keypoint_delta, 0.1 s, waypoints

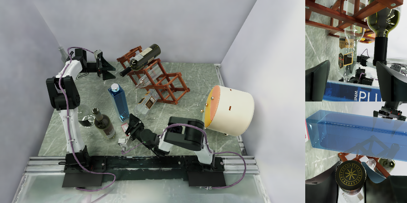R -90 768 356, -74 14 66, -14 -99 5, 27. L -206 679 608, 96 17 21, 18 -98 -8, 74. Camera 854, 3 85 52, 100 -4 0

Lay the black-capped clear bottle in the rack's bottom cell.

R497503511494475499502529497 L501500500500497500497506500
